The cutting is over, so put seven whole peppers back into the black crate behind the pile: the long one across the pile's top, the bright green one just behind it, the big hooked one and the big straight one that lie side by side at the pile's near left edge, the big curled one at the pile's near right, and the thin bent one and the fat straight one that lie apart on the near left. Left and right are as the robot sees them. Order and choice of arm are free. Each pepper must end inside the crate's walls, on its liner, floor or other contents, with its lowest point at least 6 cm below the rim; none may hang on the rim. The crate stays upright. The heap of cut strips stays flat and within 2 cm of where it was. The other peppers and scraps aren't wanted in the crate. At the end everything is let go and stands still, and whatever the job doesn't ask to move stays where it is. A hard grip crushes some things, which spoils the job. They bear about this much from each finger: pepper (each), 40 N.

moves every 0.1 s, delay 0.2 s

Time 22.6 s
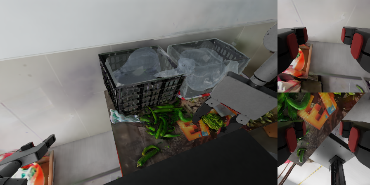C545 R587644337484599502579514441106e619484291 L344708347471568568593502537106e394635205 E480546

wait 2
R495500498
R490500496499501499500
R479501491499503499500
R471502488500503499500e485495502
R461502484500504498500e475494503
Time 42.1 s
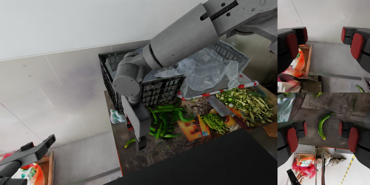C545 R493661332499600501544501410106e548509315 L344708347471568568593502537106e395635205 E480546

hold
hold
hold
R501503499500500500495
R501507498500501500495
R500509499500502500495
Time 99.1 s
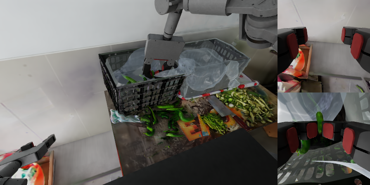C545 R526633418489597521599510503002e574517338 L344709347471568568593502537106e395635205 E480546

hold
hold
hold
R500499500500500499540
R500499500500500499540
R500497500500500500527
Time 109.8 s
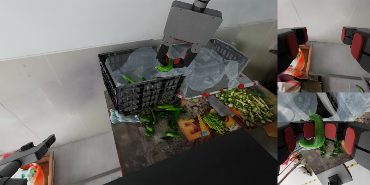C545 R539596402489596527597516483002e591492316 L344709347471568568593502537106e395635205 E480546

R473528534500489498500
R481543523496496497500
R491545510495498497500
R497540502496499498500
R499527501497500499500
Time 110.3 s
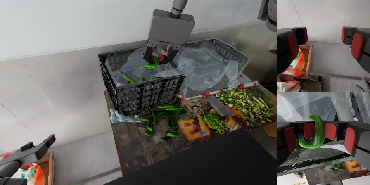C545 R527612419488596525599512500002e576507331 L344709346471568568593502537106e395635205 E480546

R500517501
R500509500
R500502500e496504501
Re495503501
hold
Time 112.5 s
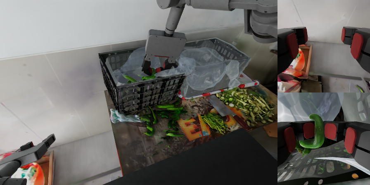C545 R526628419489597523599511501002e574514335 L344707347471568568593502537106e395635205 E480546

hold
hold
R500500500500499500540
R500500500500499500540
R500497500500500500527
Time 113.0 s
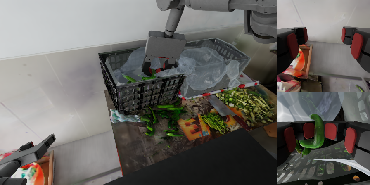C545 R526628419489597523599512501034e574514335 L344707347471568568593502537106e394635205 E480546

R501495500500500500514
R500490500
R500485500501500500507
R500475499502500501500
R500465498502499501505
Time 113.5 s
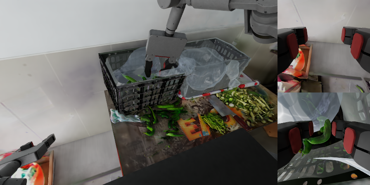C545 R527625420489597524599512500052e575512334 L344707347471568568593502537106e394635205 E480546

R502454495503500501500
R504447492504500502500
R511454480502507505513
R516466469499514507500
R522481459496520508506
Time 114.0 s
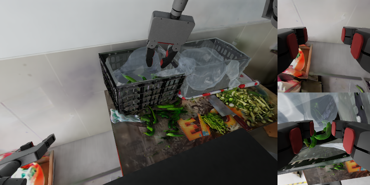C545 R528602414485595528599516498064e582500325 L344707346471568568593502537106e394635205 E480546

R525491452496522509516
R526496448496523510504
R526496448496523510514
R526497449495523510505
R525497449495523510510
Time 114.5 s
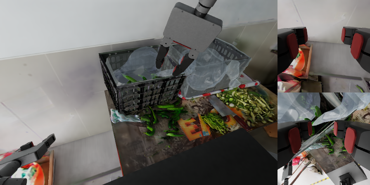C545 R542598388482595527586529458067e602485305 L344707347471568568593502537106e394635205 E480546

R523504455496523510505
R521511462496523510507
R517524475496523510506
R512534485496523510507e516504486
R509546496495523510507e506504504
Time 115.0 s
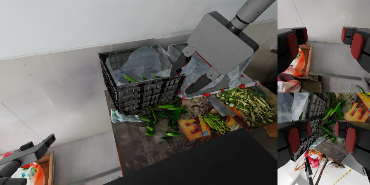C545 R554603367476593528554537424091e616481285 L344707347471568568593502537106e394635205 E480546

R506554505495522510509
R504558509496522509507
R503559510496522509511
R502556511496517507500
R500553513497511505508
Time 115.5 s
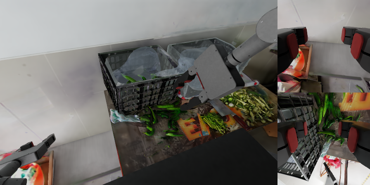C545 R557631368472591531511535407099e613483292 L344707347471568568593502537106e394635205 E480546

R497545513499505502500
R495537513
R496526509
R497517506
R498508502
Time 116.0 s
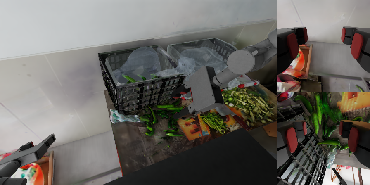C545 R556653374472591531499532405106e603490312 L344707347471568568593502537106e394635205 E480546

R499502501
hold
hold
R497502503500500500495
R496504506500500500495
R495505506500500500495
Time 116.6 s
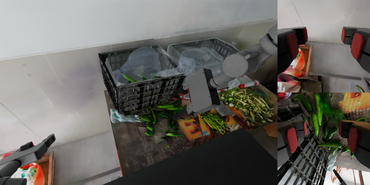C545 R556655375472591531499532405098e601492316 L344707347471568568593502537106e394635205 E480546

R495505506500500500495
R496503504500500500495
R496503504500500500495
R495504505500500500495
R497502504500500500495
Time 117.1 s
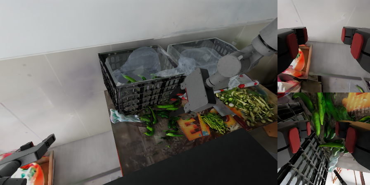C545 R553657378472591531499532405078e599494319 L344707347471568568593502537106e394635205 E480546

R497503504500500500495
R495504505500501500495
R497503503500501500495
R497503504
R495504506500500500495
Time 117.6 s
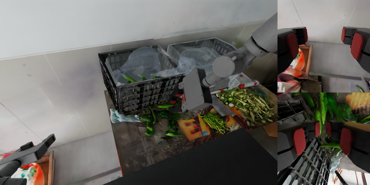C545 R552658380472591532498532405069e596495321 L344707347471568568593502537106e394635205 E480546

R497503503500500500495
R497503503500500500495
R495504506500500500495
R496503504500500500495
R497503503500500500495
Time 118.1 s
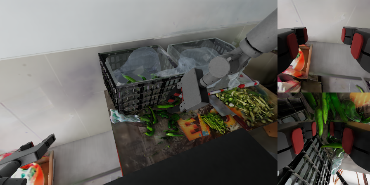C545 R550660383472591532498533406062e594497323 L344707347471568568593502537106e394635205 E480546

R496504505500501500495
R497504503500500500495
R497504504
R496505506500500500495
R496506506500500500509
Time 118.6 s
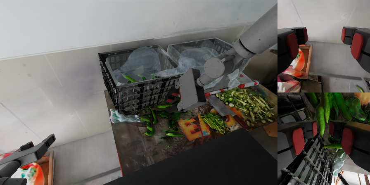C545 R548662385472591532497533406027e592499325 L344707347471568568593502537106e394635205 E480546

R497507506500500500495
R498505503
R499504502
R499504502
R499505502
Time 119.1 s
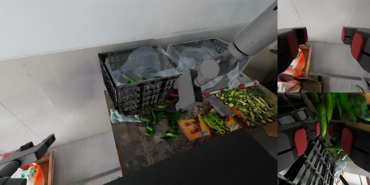C545 R547664387473591532497532405035e591501327 L344707347471568568593502537106e394635205 E480546

R499505501
R499505501
R499505502
R500504500499500500500
R500503499
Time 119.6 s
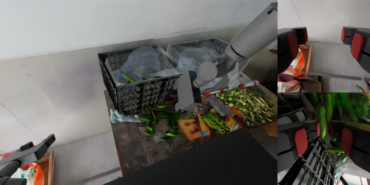C545 R547667387473591532497532405041e591503329 L344707347471568568593502537106e394635205 E480546

R499502496497501501500
R499502495496502502500
R499501495496502502500
R500501495495502502507
R500502496494503502500
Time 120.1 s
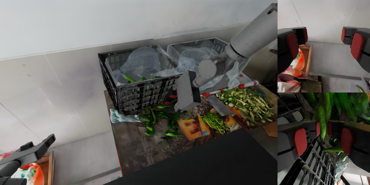C545 R546667386471591528494528404041e594504330 L344707347471568568593502537106e394635205 E480546

R500502496494503502500
R500502496495503502500
R500502496496502501500e519508505
R501503497497501501495e514506504
R502503500500499500495
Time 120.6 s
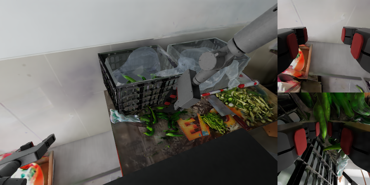C545 R546668385469593522488519403045e600506332 L344707347471568568593502537106e394635205 E480546

R501503498500501500495
R500502498500500500495
R500502498500500500495
R501502498500500500495
R501502499500500500495
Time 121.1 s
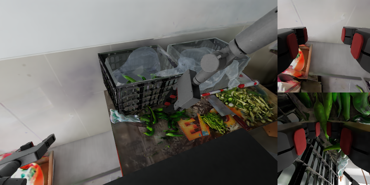C545 R546668385468592522489519403017e602508333 L344707347471568568593502537106e394635205 E480546

R500502500500500500495
R500502500500500500495
R500502500500500500495
R501501500500500500496
R500501500
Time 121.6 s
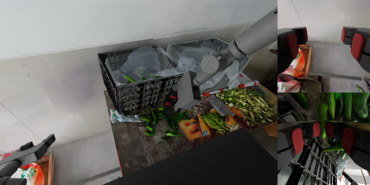C545 R546670383469593521489518402004e602508333 L344707347471568568593502537106e394635205 E480546

hold
R500500500500500500509
hold
R500499500500500500496
R500497499
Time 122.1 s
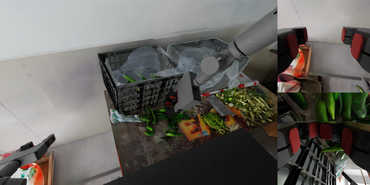C545 R546670382469593520489518402001e602508333 L344707347471568568593502537106e394635205 E480546

R501495498
R500500500500500500509
R500500500
R500498500
hold
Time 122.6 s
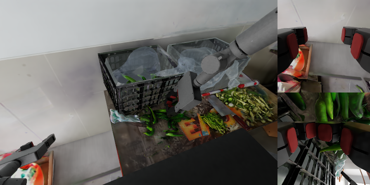C545 R546670382469593520489517402001e602507332 L344707347471568568593502537106e394635205 E480546

hold
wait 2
R501495497
R502489496
R504482492
R507477487499501500500
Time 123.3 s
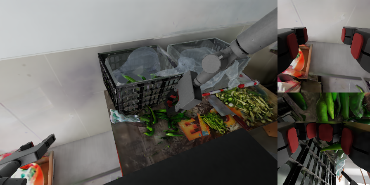C545 R547667382469593521489518402001e604505330 L344707347471568568593502537106e394635205 E480546

R510479484497501499540
R512482484496501499540
R510487487496501500540
R506491491498501500540
R504496495499500500540
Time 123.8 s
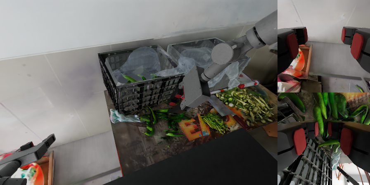C545 R552657374470594516488513402053e608499324 L344707347471568568593502537106e394635205 E480546

R500498499500500500531
R500500500500500500515
hold
hold
hold
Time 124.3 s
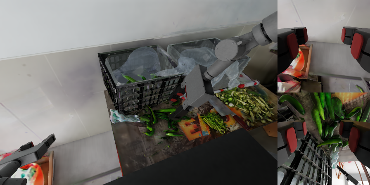C545 R553656374470594516487513402106e611498323 L344707347471568568593502537106e394635205 E480546

R499504504500498500495
R499507508500497500495
R499510510500496500495
R498511511500495500495
R498511510500496500495
R499509508500497500495
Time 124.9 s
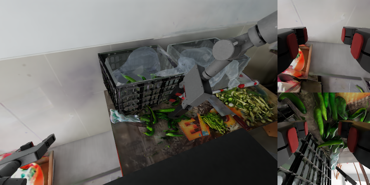C545 R552659377469594515493513401087e612502326 L344707347471568568593502537106e394635205 E480546

R499505504500498500495
R500502501500499500495
R500501500500500500495
R500501500500500500513
R500500500500500500495
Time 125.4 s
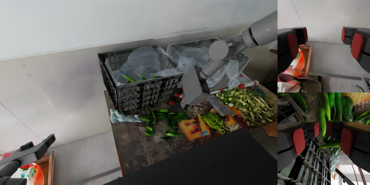C545 R551662379469594514496513401077e612505329 L344707347471568568593502537106e394635205 E480546

R501500500500500500514
R501500500500500500495
R500500500500500500511
R500500500500500500495
R500501500500500500512
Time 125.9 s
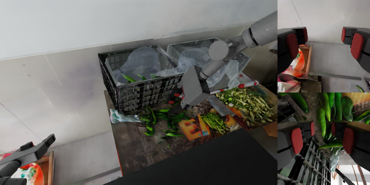C545 R551662379469594514496513401044e613505329 L344707347471568568593502537106e394635205 E480546

hold
R500500500500500500515
hold
hold
R500500500500500500505
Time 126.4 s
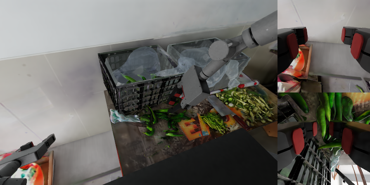C545 R551662379469594514496513401052e613505329 L344707347471568568593502537106e394635205 E480546

hold
R500500500500500500509
hold
hold
R500501500500500500510
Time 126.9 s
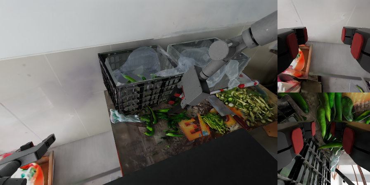C545 R551662379469594514496513401039e613505329 L344707347471568568593502537106e394635205 E480546

hold
hold
R500500500500500500512
hold
hold
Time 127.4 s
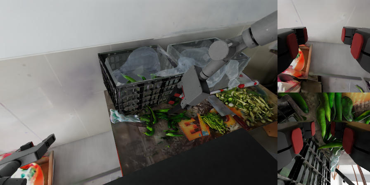C545 R551662379469594514496513401047e613505329 L344707347471568568593502537106e394635205 E480546

R500500500500500500506
hold
R500500500500500500509
hold
hold
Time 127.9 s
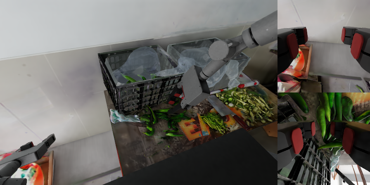C545 R551662379469594514496513401057e613505329 L344707347471568568593502537106e394635205 E480546

R500501500500500500510
hold
hold
R500500500500500500513
hold
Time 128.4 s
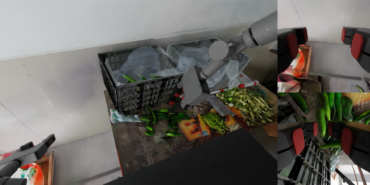C545 R551662379469594514496513401058e613505329 L344707347471568568593502537106e394635205 E480546

hold
R500500500500500500506
hold
R500500500500500500509
hold
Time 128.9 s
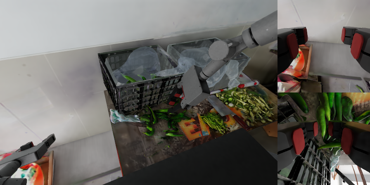C545 R551662379469594514496513401056e613505329 L344707347471568568593502537106e394635205 E480546

hold
R500501500500500500510
hold
hold
R500500500500500500512
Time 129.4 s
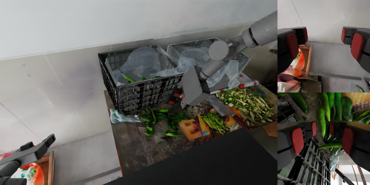C545 R551662379469594514496513401042e613505329 L344707347471568568593502537106e394635205 E480546

hold
hold
R500500500500500500506
hold
R500500500500500500509
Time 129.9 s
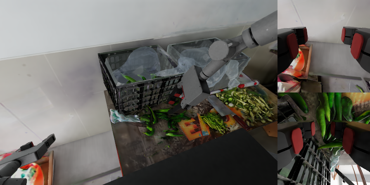C545 R551662379469594514496513401042e613505329 L344707347471568568593502537106e394635205 E480546

hold
hold
R500500500500500500510
hold
hold
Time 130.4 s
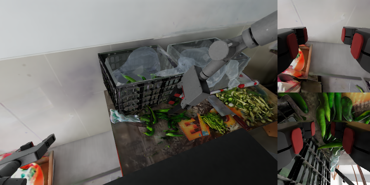C545 R551662379469594513496513401053e613505329 L344707347471568568593502537106e394635205 E480546

R500501500500500500513
hold
hold
R500500500500500500506
R500503501500500500495
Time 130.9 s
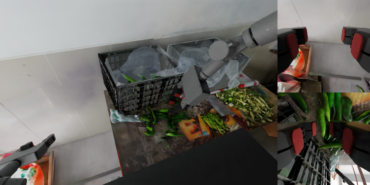C545 R551662379469594513496513401058e612506329 L344707347471568568593502537106e394635205 E480546

R501507501500500500496
R500508503500500500495
R498507505
R498507505500500500508
R498507504
